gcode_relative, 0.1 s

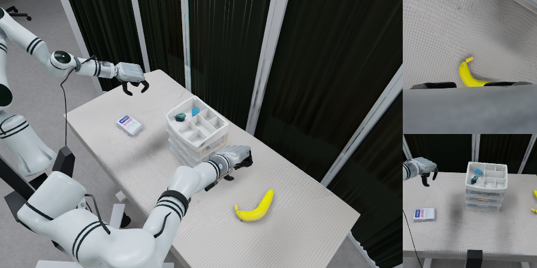R 454 -324 246, -1 -1 -100, 91 41 -1, 34, tips -17 93 118, -34 122 142, -33 83 87, -45 85 69, -60 79 59. L 432 218 247, 0 -1 -100, 94 -34 0, 36, tips -11 93 120, 6 124 147, 14 81 85, 30 85 76, 47 83 69. Camera 79 -583 967, 43 48 -76, 75 -67 0

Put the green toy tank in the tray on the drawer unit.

M2
